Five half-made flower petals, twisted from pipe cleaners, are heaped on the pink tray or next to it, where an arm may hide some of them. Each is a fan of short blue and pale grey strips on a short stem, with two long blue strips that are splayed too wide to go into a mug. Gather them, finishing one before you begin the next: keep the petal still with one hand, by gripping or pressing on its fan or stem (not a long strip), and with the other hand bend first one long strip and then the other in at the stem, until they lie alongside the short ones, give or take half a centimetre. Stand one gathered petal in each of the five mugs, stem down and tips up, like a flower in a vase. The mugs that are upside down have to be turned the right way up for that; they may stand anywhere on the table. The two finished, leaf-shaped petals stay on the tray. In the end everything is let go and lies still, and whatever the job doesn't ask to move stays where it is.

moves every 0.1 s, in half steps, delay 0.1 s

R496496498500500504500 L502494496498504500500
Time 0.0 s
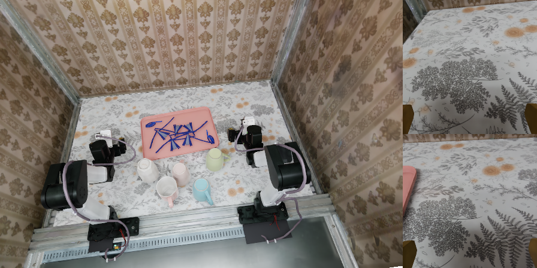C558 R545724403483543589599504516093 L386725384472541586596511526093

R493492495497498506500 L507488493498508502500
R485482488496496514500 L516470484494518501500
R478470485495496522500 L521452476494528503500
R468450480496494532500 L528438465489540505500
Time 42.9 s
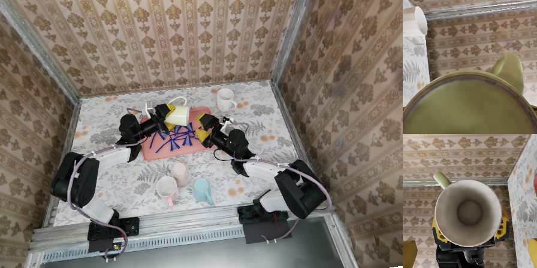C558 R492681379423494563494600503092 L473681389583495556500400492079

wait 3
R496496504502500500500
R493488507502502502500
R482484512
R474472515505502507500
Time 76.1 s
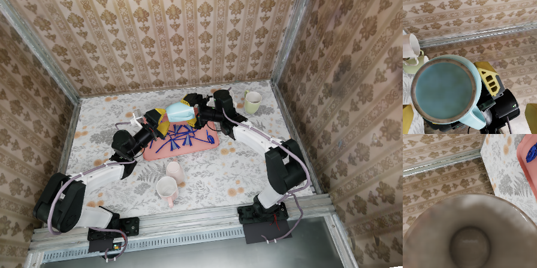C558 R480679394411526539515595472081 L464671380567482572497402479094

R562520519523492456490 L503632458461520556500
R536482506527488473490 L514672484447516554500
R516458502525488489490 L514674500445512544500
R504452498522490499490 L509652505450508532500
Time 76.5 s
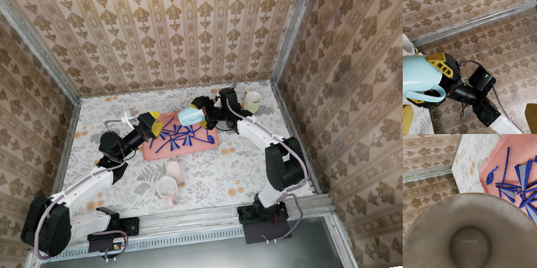C558 R490689398419544539536589473081 L462667372573486567507404473094

R520460504525488489490 L509638495453510541500
R537470512531488477490 L510634485454514551500
R552478518534486466490 L511634475453518561500
R560488521535486460490 L510642467452522567500
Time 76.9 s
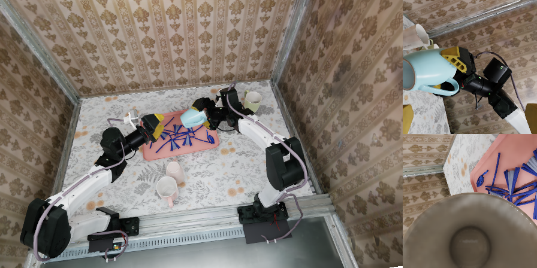C558 R493691398423550539545587479081 L463670372576498565517404477094

R541484513528488471490 L507648471451518557500
R522478505520488484490 L505652474451514545500
R506468499515490496490 L503648474452510533500
R519470506520488488490 L506640468453514541500
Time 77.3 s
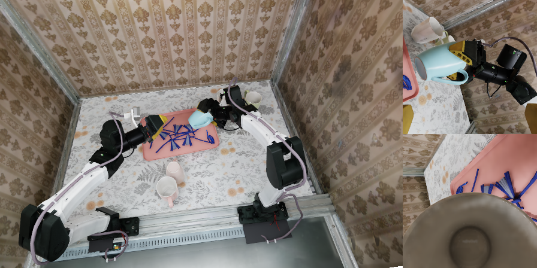C558 R500695400431559541560579487081 L463672371577513562533408479094

R537478514527488477490 L509634461452518551500
R552486520532488465490 L508632453451522561500
R562494523533488460490 L508642447448524566500
R542486517526488471490 L503654454447518558500
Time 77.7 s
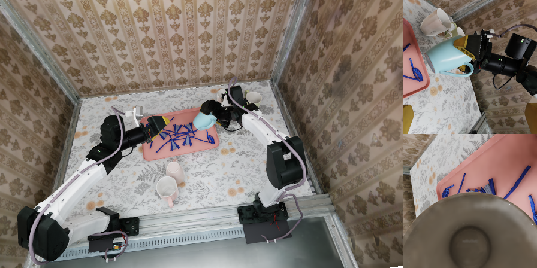C558 R505698401438566543571571495081 L464672368578525558544413478094

R523474513520490484490 L494660461448510548500
R507462509515490496490 L488654466451506539500
R519468512520490488490 L492646461450508547500
R536480518525490475490 L497642453451514557500
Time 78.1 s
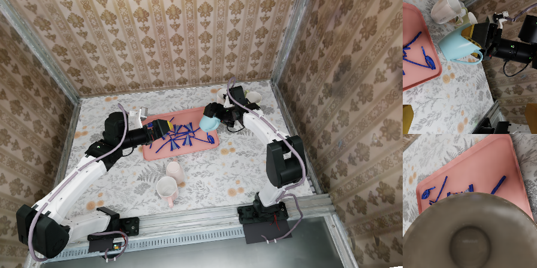C558 R510701402445571544579561501081 L465676366576537553554418480094

R554492522528490463490 L498642447448518566500
R544490517523492473490 L490638450451514559500
R529484511518492484490 L481638454452510549500
R533492510518492480490 L478642445451510555500
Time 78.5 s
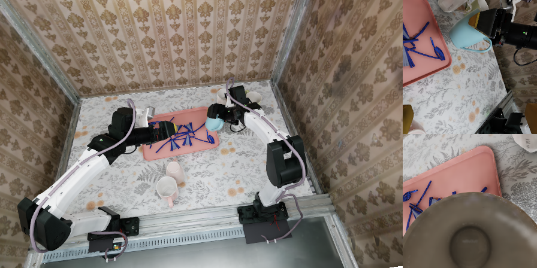C558 R516703405454574549587549508081 L467677364573550547564426479094

R545504511522490468490 L483640440450516563500
R561514515525490459490 L486636434449520571500
R551508514520492468490 L479632439452516563500
R552504520524492467490 L469636434450514567500
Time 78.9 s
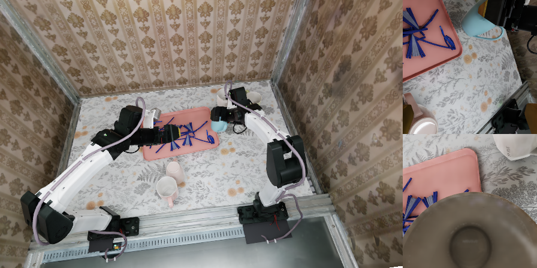C558 R521707405464578551593534514081 L469680362566562541574436478094

R534490520523492478490 L465632438453510557500
R544498521525492473490 L467628434452514565500
R548506524526492469490 L466628428451516571500
R553514528528492465490 L469626424451520579500
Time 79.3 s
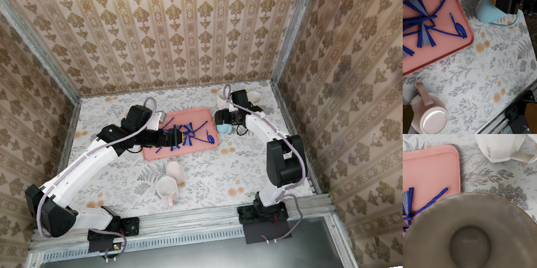C558 R527711406472580553596520519081 L470683360558573536581446478094

R541502527525494475490 L460622429452516569500
R531508528524496481490 L450622424451516573500
R525514527524496487490 L447620421453516577500
R519508524521498490490 L450612426455514571500
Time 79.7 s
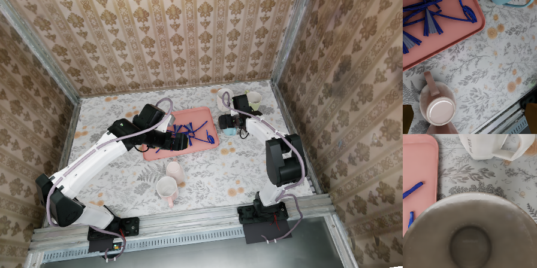C558 R532717407481580557597507523081 L471687357546584529588460474094

R514510522517498494490 L449614424455516571500
R509502525518500498490 L440612427455514571500
R507500525518500500490 L442608429455514571500
R507498523516500500490 L442606429458514568500
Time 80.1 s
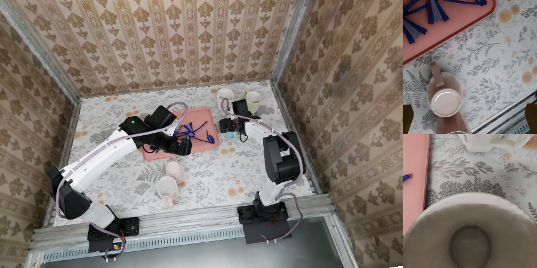C558 R533723408483579558597503525081 L473690354535591524592472471094

R508500517512500499490 L438604430458512564500
R511504511508500499490 L435600434461510562500
R511508505506500499490 L437594436461510558500
R512510503 L438594440463508554500
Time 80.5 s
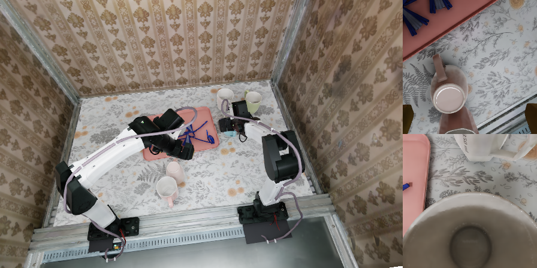C558 R533723410482576562597503525081 L473694352526594520593481469094

R512512499 L438594440464508552500
R512512497 L438592440464508550500
R513512495 L436592440464506548500
R513512493 L436590440462506548500
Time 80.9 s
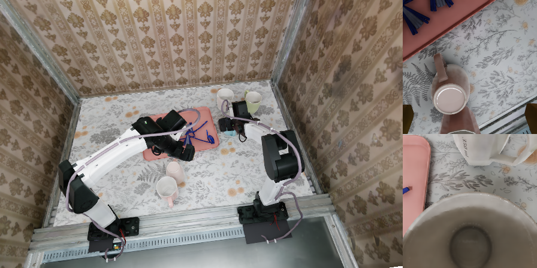C558 R532723411482575563597502525081 L473695352524595520593483468094

R513512493 L436590440462506548500
R513512493 L436590440462506548500
R511512491 L436590440462506548500
R509512489 L436582440464506546500
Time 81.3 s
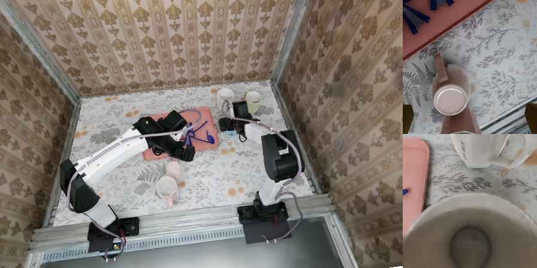C558 R533723412482574565597502525081 L473698352522596518593485467094

R507512489494500497490 L442560447469504539500
R505512489494500497490 L451530456479502528500
R505512489494502497490 L460510465484500518500
R505512489494502497490 L467506470486500515500
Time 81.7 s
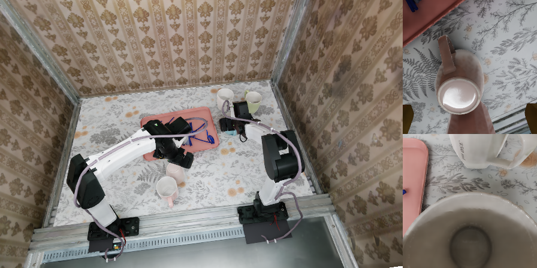C558 R533723412482574565597501525081 L470706348510599509594494466094

R505512489494502497490 L473502475489500511500
R505512489494502497490 L480502480491500509500
R505512489494502497490 L487500486493500505500
R505512489494502497490 L493500493
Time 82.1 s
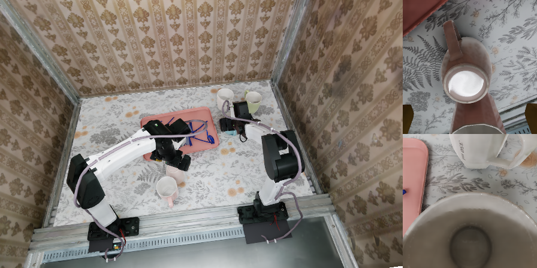C558 R533723412482574565597501526081 L466706346505600505594497466094

R505512489494502497490
R505512489494502497490
R505512489494502497490
R505512489494502497490
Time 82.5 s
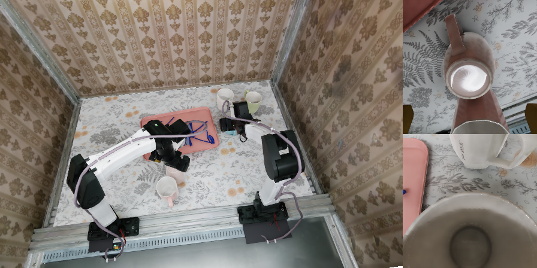C558 R533723412482574565597501526081 L466706345504600504594498466094

R505512489494502497514 L502516502
R505512489494502497513 L502532502
R505512489494502497511 L507554507
R501502494 L516562516507500493500
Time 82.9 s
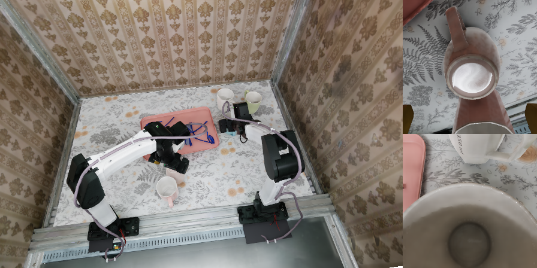C558 R534725411483575564597501525092 L464709343501600501594499466094

R498492498 L524566523509500491500
R498488496 L525568527509498491500
R499484492 L527562529509498491500
R499478490 L525560527509498491500
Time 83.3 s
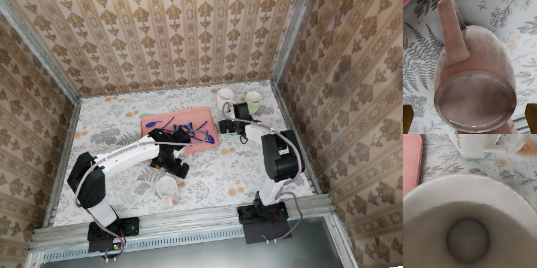C558 R535726410484576563597501525092 L464720343500600500594500466094

R500468486 L521552525507500491500
R500458484 L520544522507500493500
R501446478506498503500 L521526525507500493500
R501442472506498503500 L521514525507498491500
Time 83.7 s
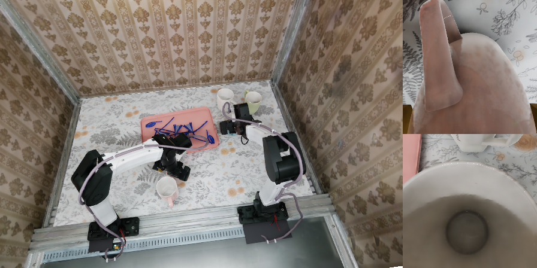C558 R535725408484577562597500524092 L464727343501600501594499466094

R502440466 L518506522507498493500
R502442462502500504500 L514504520507498493500
R498442462499500506500 L512504518505498495500
R497444459499500510500 L510504515505498495500
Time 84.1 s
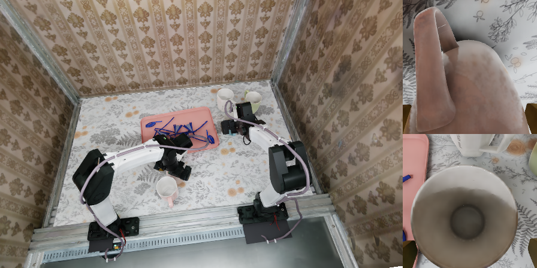C558 R537717403484576563597500524092 L466728344502600502594499466094

R490444463498500514500 L510504515505498495500
R484442466498502518500 L509504513
R475442469495504524500 L505504509502498498460
R469440474495504530500 L502504504500498500460
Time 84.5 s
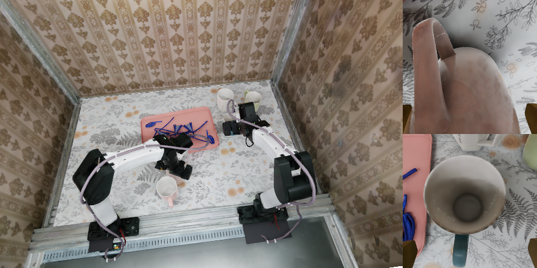C558 R538713397484578561597502522092 L467728346504600504594498466084

R458436481496504534500 L500502502500500500460
R453434486498504538500 L502502500498500500460
R449436490495504542500 L500502500498500500460
R447438490495504544500
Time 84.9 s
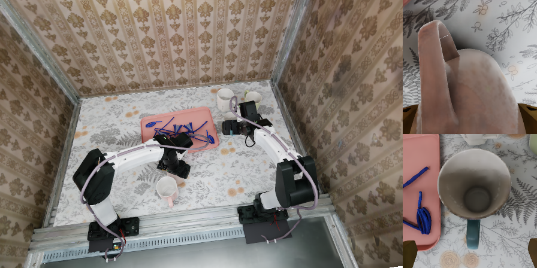C558 R536710394479579557597514518092 L467728346504600505594498466075

R443436489495504544500 L502494502
R443436489495504544500 L501484506
R443434489495504544500 L502462514
R441432489497502544500 L504442521
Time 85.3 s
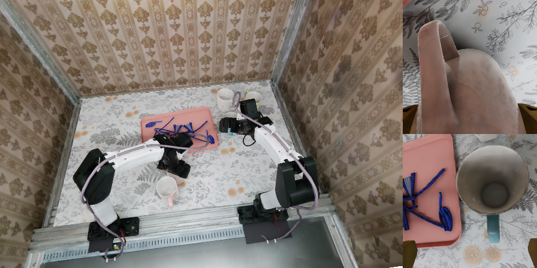C558 R531707393469579553595529511092 L467728347504600504594498466075

R439432487497502544500 L505416527
R439432487497502542500 L508394531
R447434490500500536500 L504406521
R447432490500500536500 L500414520500502496490
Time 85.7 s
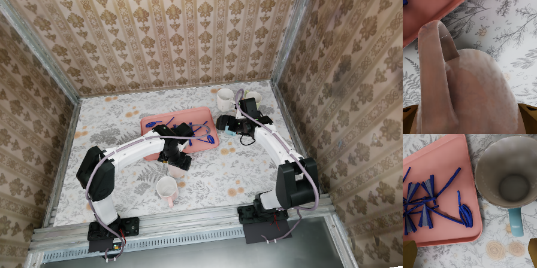C558 R527705391460577551590543505092 L469720353505600506594497467075

R447432490498500538500 L494420517501502494490
R441428487497500542500 L499420524504502482490
R439426487497500544500 L505418529509504471490
R439424485497502546500 L509426525515506459490
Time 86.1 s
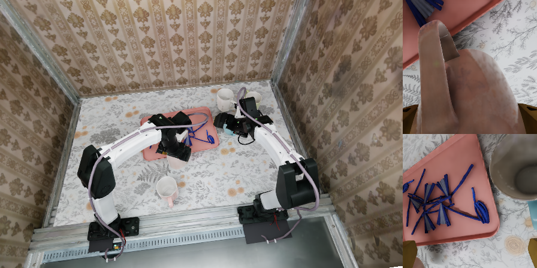C558 R523702390453574548584554498092 L468712358508599506595494469075

R439422487499502546500 L517422528520506450490
R439420489501502546500 L525414529527506441490
R439420491501500546500 L531410532532506435490
R439424491501500546500 L534410536534508431490
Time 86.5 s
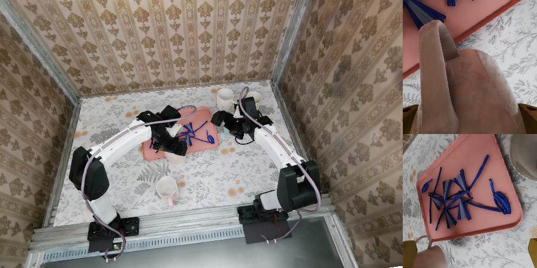C558 R518699388445569546574566490092 L466710362524597508593480470075

R439426489501500546500 L540410539536508430490
R439428487501500546500 L543406543538508430490
R442430483499500546500 L545400546541510428490
R444432483499500546500 L547392546545510427490
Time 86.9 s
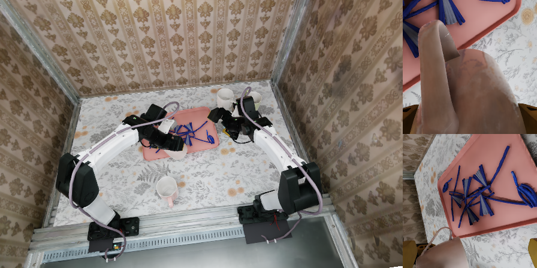C558 R512694387436562546562576484092 L466708366546588515587460471075

R444432483499500546500 L545384546547510425490
R444432481499500546500 L545378546547510425490
R444428481499500546500 L547370548549510425490
R444426481499500546500 L545364548549508423490
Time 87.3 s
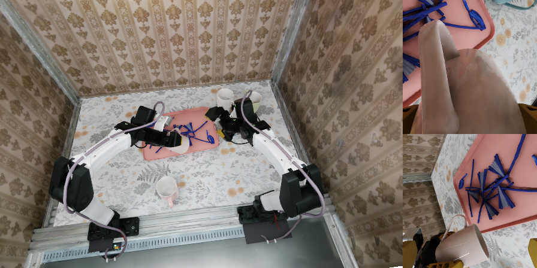C558 R507692386430554546549584476092 L468707372566572523575442468075

R446424484499500546500 L543360543549508423490
R448426482501500544500 L540354541551508423490
R459432485504498537500 L537356528547510439490
R460432483504496535500 L533354528549510439490
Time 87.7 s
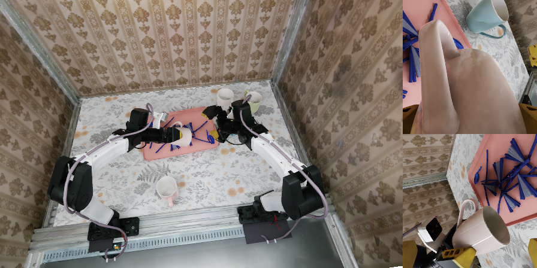C558 R502688385425546547534589469092 L471704378580551531559427465075

R467436486507494529500 L530366518546512451490
R466438484507494529500 L524376517544510451490
R468440482507494527500 L522384519542510451490
R468440480507494527500 L520390518540510452490
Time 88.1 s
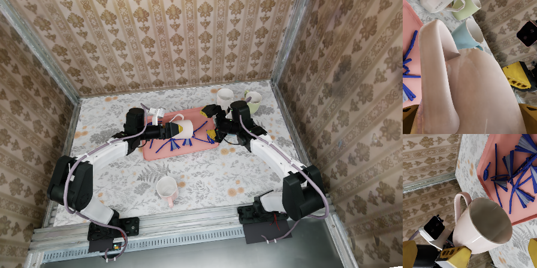C558 R499686385422541548526590465092 L473698382588532536546421459075

R472442483509494523500 L517400512537508462490
R476444483512494521500 L515400508536508464490
R476444485512494521500 L513396506538508464490
R476444485510494521500 L511400505538508464490
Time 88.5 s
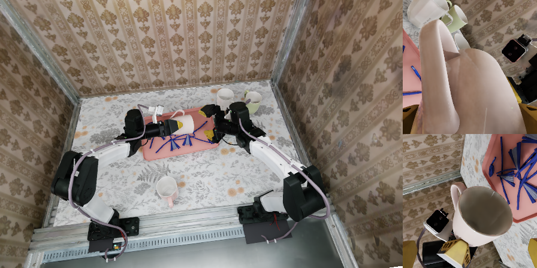C558 R498685384421537548520591463092 L474695385591519538536418456075

R478446485510494519500 L510408501536508470490
R478446485510494519500 L508406499535508472490
R478448483510494519500 L508406497537506472490
R480450484512494518500 L507412495535506476490
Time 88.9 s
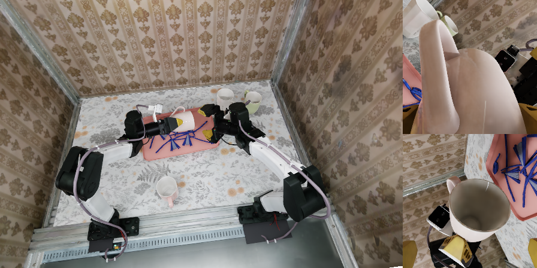C558 R496684384420535548516591462092 L475693388592509538528416453075

R482450486512494516500 L505418491532506482490
R484450486513494514500 L503422488530506485490
R484450486515494512500 L503424488530506487490
R485450486515494512500 L503428488528504487490
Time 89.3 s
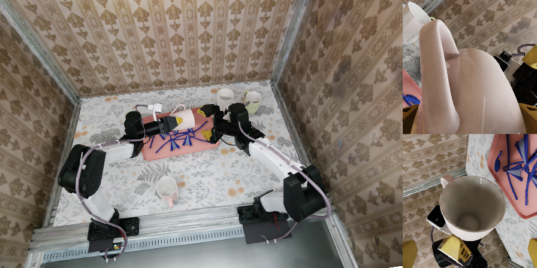C558 R496684383419534548514591461092 L476691388592504538524416451075

R485450486515494512500 L503430488527504489490
R489458491513494512500 L503434488525504491490
R493474495507496507500 L501442490523504493490
R494488497 L501448492521502492490
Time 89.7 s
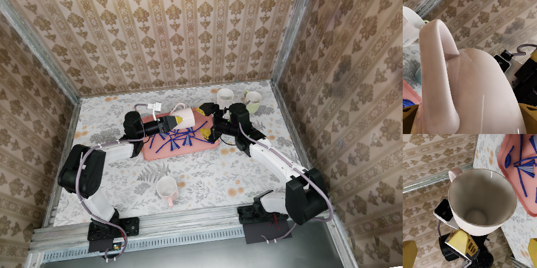C558 R494679382417528549511593466092 L476689388593501537521418447075

R496496496 L501452494517500494490
R496498496 L500462496513500495490
R496498498 L500476498508500497490
L502490500
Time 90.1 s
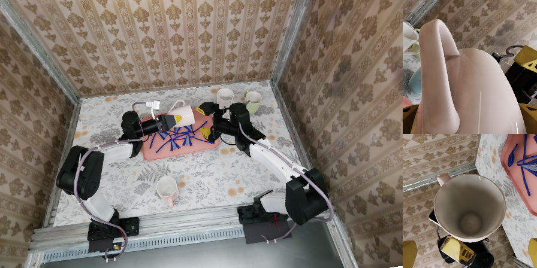C558 R494678382417527548511594467092 L476683387593495536519422441075

hold
L502504504
L502504504
L502504504
L502504504
L502504504
L502504504
L502504504
L502504504
L500504502
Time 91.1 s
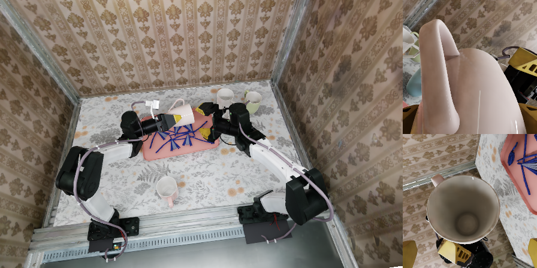C558 R494678382416526548511594467092 L476682387593494536518422439075

L500506502
L500508502
L502508500
L502508500
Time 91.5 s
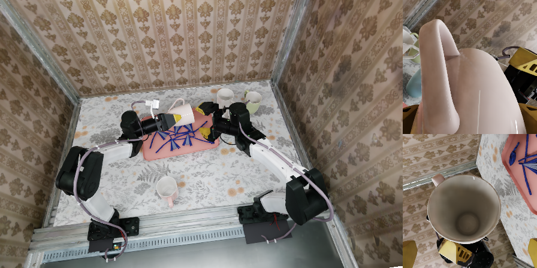C558 R494677382416526548510594467092 L476682387593494536518423439075

R500504500 L500508502
R497494506502504500500 L500508502
R493482511506506501500 L500506502
R484480516506508501500 L502506500
R479484522506510501500 L500506500
R475498527504510498500 L500504500
R474506531502508500500 L500504502
